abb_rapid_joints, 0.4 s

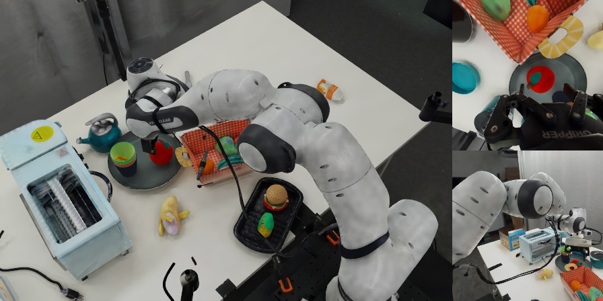R joints 5 47 4 -80 -4 127 -19, 719 98 102, -2 -1 -100, -50 87 1, 88. Camera -29 460 1233, 43 -37 -83, -66 -75 0
MoveAbsJ [4.6,47.4,4.2,-79.6,-4.3,127.3,-19.4], vmax, fine, tool0;
g_MoveTo 87.7;

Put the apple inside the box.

MoveAbsJ [4.9,54.4,3.8,-76.6,-4.6,132.3,-19.2], vmax, fine, tool0;
g_MoveTo 87.9;
